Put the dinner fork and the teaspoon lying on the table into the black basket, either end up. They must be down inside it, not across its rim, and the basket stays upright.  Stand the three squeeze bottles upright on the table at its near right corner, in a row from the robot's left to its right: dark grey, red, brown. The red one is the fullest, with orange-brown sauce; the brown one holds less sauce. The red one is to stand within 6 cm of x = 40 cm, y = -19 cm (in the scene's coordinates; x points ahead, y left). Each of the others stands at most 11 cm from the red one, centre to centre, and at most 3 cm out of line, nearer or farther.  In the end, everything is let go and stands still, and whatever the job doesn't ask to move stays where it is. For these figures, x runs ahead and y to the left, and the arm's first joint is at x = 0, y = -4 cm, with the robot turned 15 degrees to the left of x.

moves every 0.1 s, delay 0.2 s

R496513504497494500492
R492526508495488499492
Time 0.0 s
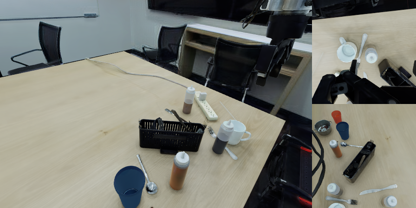C535 R578547351510599492422502438088e671442303

R488539512493483497494
R485546515493480495500
R483548517493478494500
R481546519494477493500
R479545520494477492500
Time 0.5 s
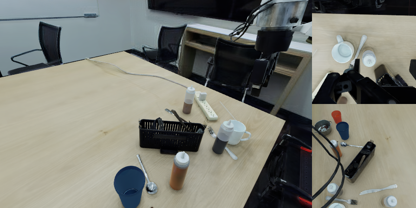C535 R576557353514598488432501426079e664442309

R479544521495477492500
R479542521495478492500
R480538519496480493500
R482532517497483494500
R485521514499488496500
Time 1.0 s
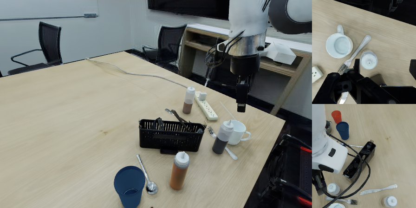C535 R572573357527595486454500411079e646444322

R487516512499490497500
R489512511500492498500
R491511511500492499500
R492510510500493499500
R492510510500493499500
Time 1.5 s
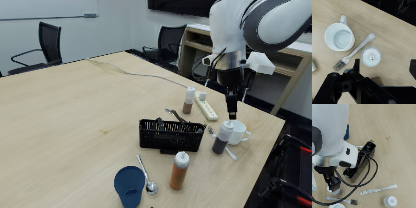C535 R569582360533594488466500406079e635448329

R492510510500494499500
R492510510501494499500
R492509509501494499500
R493507508501495499500
R493504507501496499500
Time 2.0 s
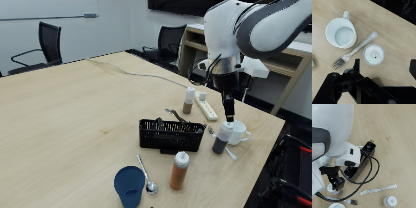C535 R568585362535593489472499404079e632449331

R494501507
R495500507
R496499506
R497499506
R497499505
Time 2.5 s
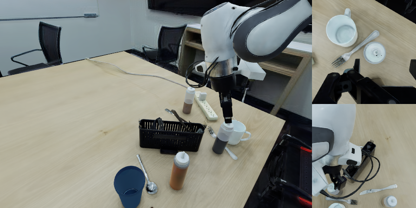C535 R567587362536593490474500403079e630451332

R499500503
hold
hold
hold
hold
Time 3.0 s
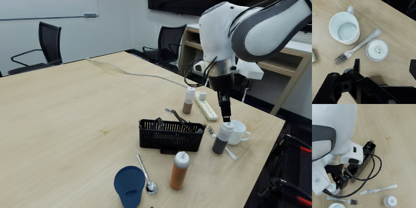C535 R566587363536593491476501403079e629451333

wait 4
R505513501
R510527502
R513538501
R513543499
R511540497
R507528497
R505521498501501503500
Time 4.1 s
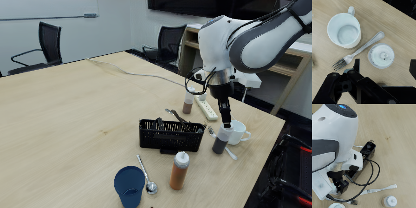C535 R570595364539592491476500403079e626453335

R504517498501501503500
R504516498501501503500
R505516498501501503500
R505515498501501503500
R505515498501501502500
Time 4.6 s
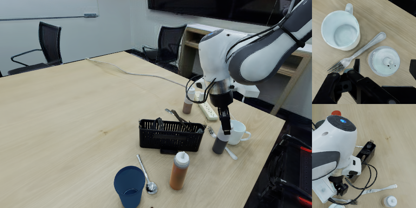C535 R571602363539592490477499403079e623456337

R504514499501501502500
R504514499501501502500
R503511499502502503500
R502508499502502503500
R502505499502502503500
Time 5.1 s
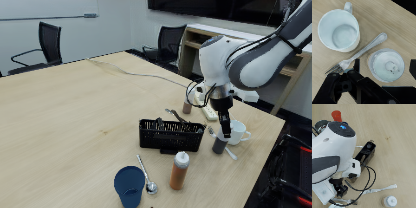C535 R573606363539592490477499403079e622457338

R501504498502502502500
R501503498502502502500
R501503498502502502500
R502503498
R502501498
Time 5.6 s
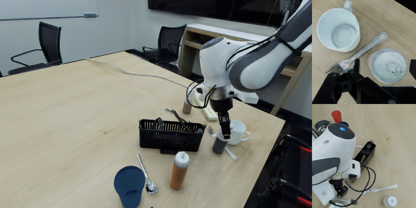C535 R573607363538592490477500403079e621457338

hold
R500498500
R500497500
R500497500
R500497500
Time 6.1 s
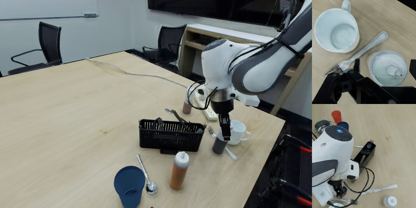C535 R573609363537593491475500403079e621457338

R501498500
hold
hold
R500500499499500500460
R500500500499500500460
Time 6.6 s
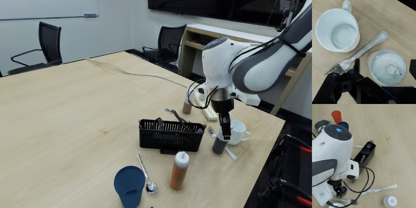C535 R573608363536593491475501403079e622457338

R500500500499500500460
R500500500499500500460
R500500499499499500460
R500500499499499500460
R500500499499499500460
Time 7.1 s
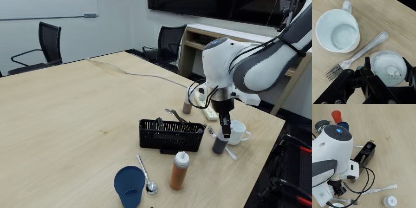C535 R573608363536593491475501403049e622457338

R500500499499499500460
R500486498
R500472498
R506460493
R512451489500499500490
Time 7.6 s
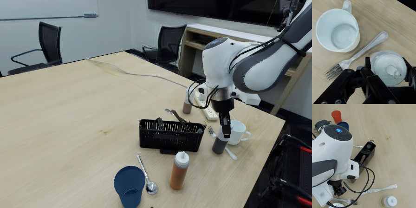C535 R573607363536593491476500403049e623456338

R521451482
R528454477
R535459477
R539463478499500501490
R543467484
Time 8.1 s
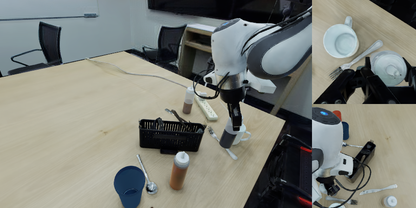C535 R577594359537593493478501402049e633449331

R545470489
R546473497499500501490
R547476503
R545480511
R544483517
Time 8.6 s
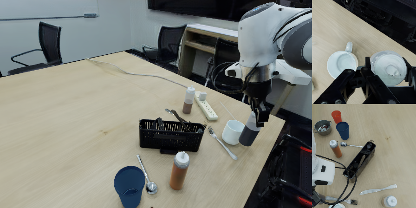C535 R593585356538592493480501402049e647443321

R542486523499500502490
R540489528
R537493533500498501490
R533496536
R528501540501497502490
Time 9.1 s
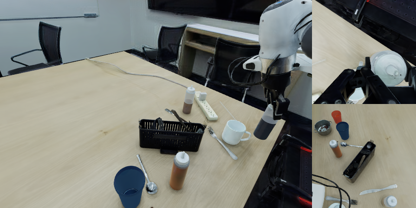C535 R609581362538592492479500402049e658441315

R524505542501497502490
R520509544501496502490
R517513546500496502490
R514517547500496502490
R511520549500496501490
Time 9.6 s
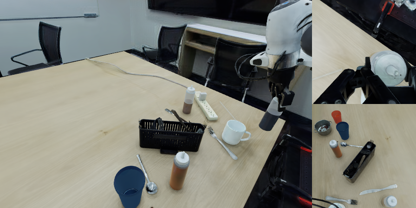C535 R620582375538592493482500402049e660441317

R508523551500496500490
R506525553500496500490
R504529552500496500490
R503531550500496500490
R501525540500497500490
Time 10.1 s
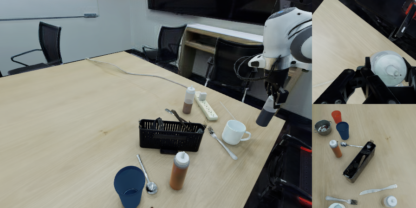C535 R627589388537593495487500401049e655443326

R499526534501497500490
R498525529501497500490
R498523527501497500490
R499521525
R499519522
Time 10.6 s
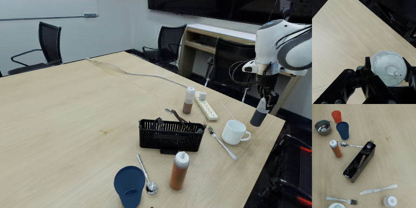C535 R628598397537593496491499400049e648446337

R499516519
R498515517
R498513516
R498512515
R499512515
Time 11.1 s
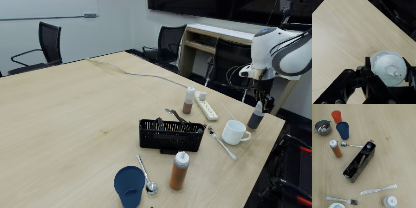C535 R628604399537593495492498400049e644449343

R499510515
R499507514
R499505514
R499503514
R499502514
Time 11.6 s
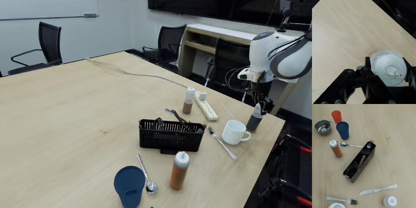C535 R628607400537593495493497400049e643450345

R499502514
R499502512
R499502508
R498502503
hold
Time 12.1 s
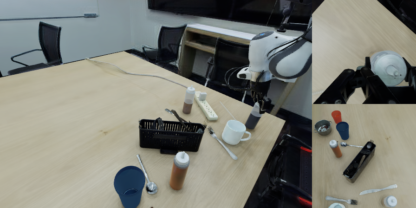C535 R628607403537593496493499400049e642451346

R498500498
R499499498
R500499498
R501499499
R501499499
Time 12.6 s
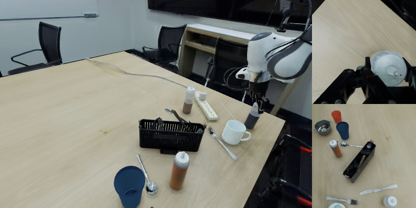C535 R628608403537593497492500400049e641452347

R501499499
R501499499
R501499499
R501499499
R501499499
R501499499
R501499499
R501499499
R501499499
R501499499
R501499499
R500499498500499500525
R500498499500499500525
R500498499500499500525
R500499499500499500519
R501500498500500500510
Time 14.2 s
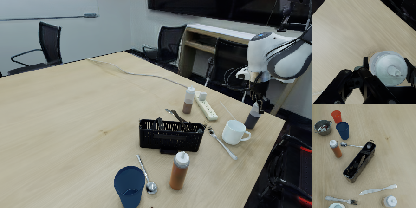C535 R628607404537593497492500400059e641452347

R501501498
hold
hold
hold
R495487501
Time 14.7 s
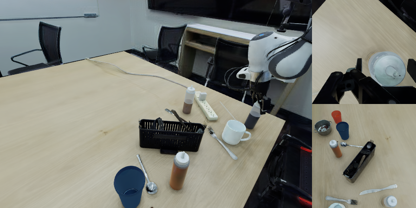C535 R628607403537593497493500400073e642451346

R491474501
R483463502500496499500
R477456501499491498500
R467461502499486497500
R460468503498482496500
R455478505499478496500
R453486507499476495500
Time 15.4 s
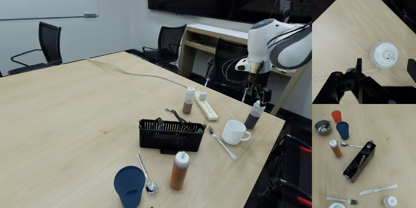C535 R622596404538592502502502400073e645448339

R453491508499475494506
R452494509499476494506
R451498510500476494505
R450500510500476493500
R449502510500476493500
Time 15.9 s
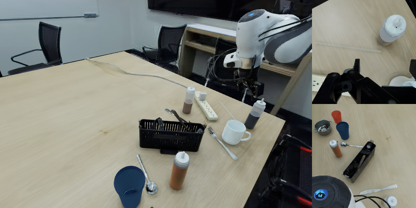C535 R605589405539591515532502405080e642447336

R448502509500476493500
R448503510500476494500
R448503510501476494500
R448504512501476494500
R447504512501476495500
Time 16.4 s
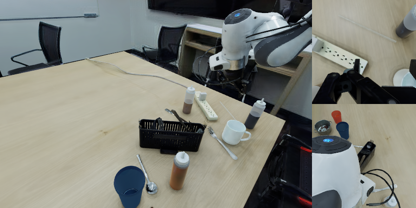C535 R588587407536588529559502420080e636449337

R446506514502477495500
R446507515502477495500
R445509517502477496500
R444510517502477497500
R457511513500484498500
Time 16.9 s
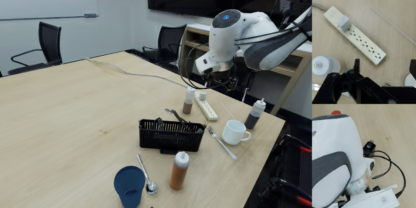C535 R572585411530585543581501441080e631452338

R460511512500485498500
R462510511500486499500
R461509511500486499500
R469510508500490499500
R472510506499491499500
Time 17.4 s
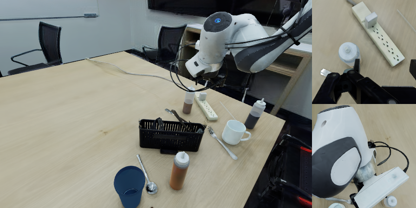C535 R559585416523583552591500459080e626455340

R473510505499492500500
R474510504499493500500
R476510504499494500500
R477510503499494500500
R478510503499494500500
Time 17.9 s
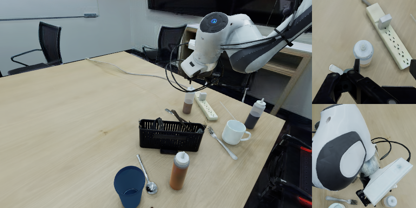C535 R553584418518582555595500468080e624457341

R478510503499494500500
R479510503499495500500
R482511502498496500500
R485511501498497500500
R487511500
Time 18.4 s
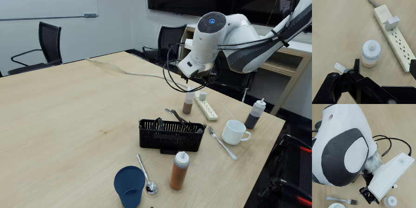C535 R549584419516581557596500474080e623458342

R488511500
R488511500
R488511500
R490511500
R493508500
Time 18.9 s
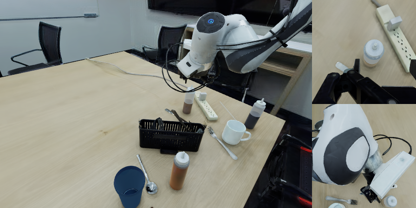C535 R548584419515581556597499475080e622459342

R497505501
hold
hold
R502498499
R502498498
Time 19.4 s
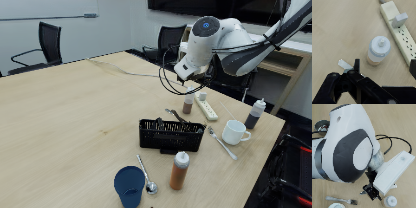C535 R545587419514582556597499476080e620461344

R502498498
R502498498
R502498498
R502498498
R502498498
R502498498
R502498498
R503499498
R503500498
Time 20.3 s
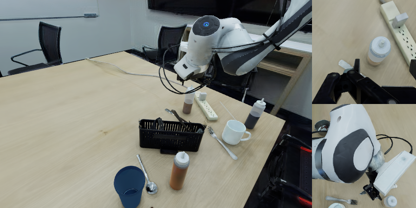C535 R545587420514582556597500476080e620461344

R503500498
R503500499
R502500499
hold
hold
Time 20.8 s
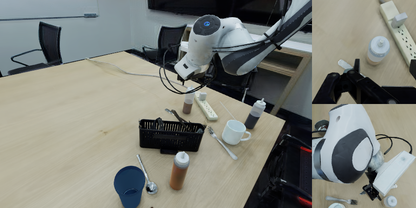C535 R546587419514582555597499476080e620460344

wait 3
R502513509
R505525517
R505529519
R504538523
R500539525
R496538525
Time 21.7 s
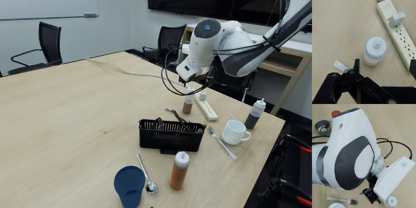C535 R549591421515583554597498475080e620462346

R492529522503500502500
R491526521503500502500
R490522519503500502500
R491521519504500502500
R492520518504499502500
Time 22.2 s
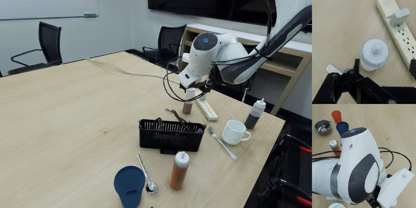C535 R551601425516583553597498475080e617467350

R492519517503499502500
R492517516503499502500
R492516516503500501500
R492515516503500501500
R492515515503499501500
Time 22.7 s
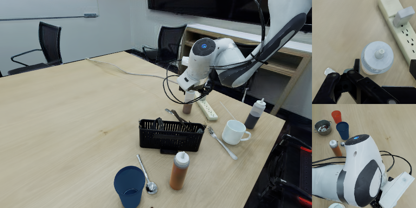C535 R551605428515583553597498475080e615470352

R492513514503499501500
R492511512503499502500
R492509511503499502500
R492507511503499502500
R493507510503499501500
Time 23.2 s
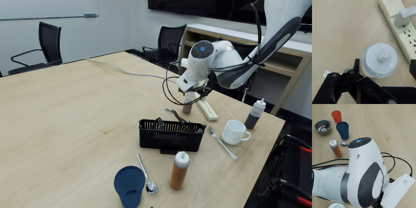C535 R551608429516583553597498475080e614472353

R493507510503500501500
R494507509503500501500
R495506506
R496503503
R498500501
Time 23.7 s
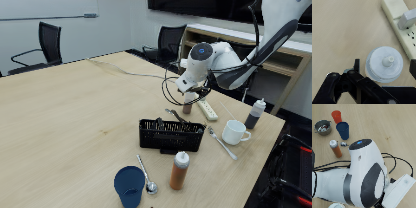C535 R550609431515582555597499475080e613473354

R499498499
R500497499
R501498498
R502498499
R502498499
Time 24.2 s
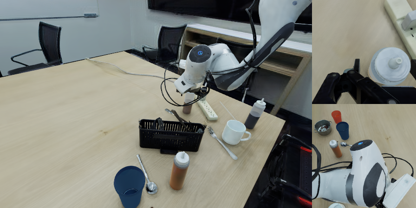C535 R549610432514582556597500475080e612475355

R502498499
R502498499
R502498499
R502498499
R502498499
R502498499
R502498499
R502499498
R503499498
R503500498
R503500498499500500460
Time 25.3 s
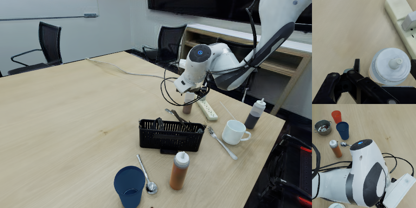C535 R549609432514582556597500475080e612474354

R502500499500500500460
R501500499500500500460
R500500500500500500460
R500500500500500500460
R500500500500500500460
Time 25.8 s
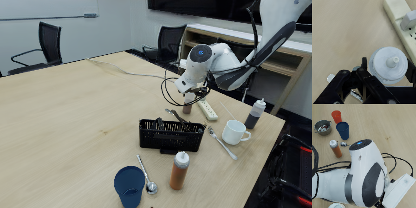C535 R549609431514582556597500475054e612474354

R500501500500500500460
R500501500500500500460
R500486500500500500460
R501471500
R509460498
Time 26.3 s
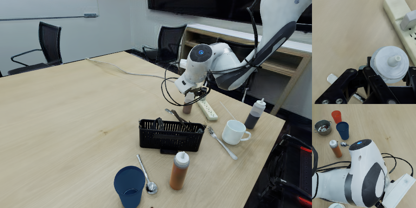C535 R549609431514582556597500475043e613473354

R517453496499501499490
R531458491499503499490
R541465488498504499490
R548476486498505499490
R552483485498506499490
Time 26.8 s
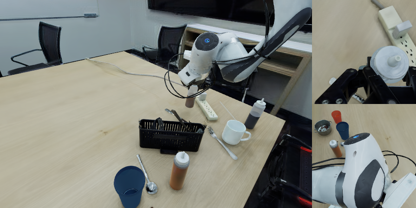C535 R553598432514581557597501474043e618466351

R552488487498507500490
R551491489499507500490
R550493491500507501490
R549493493500507502490
R548494496501508502490
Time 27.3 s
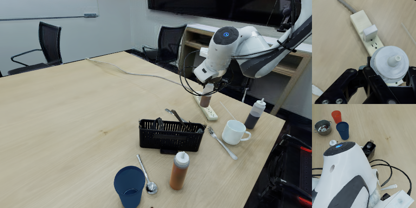C535 R572594428521582554594498466043e626458347

R547494498501508503490
R546493500501509503490
R545493502500510503490
R544493504501511503490
R544493505501511503490
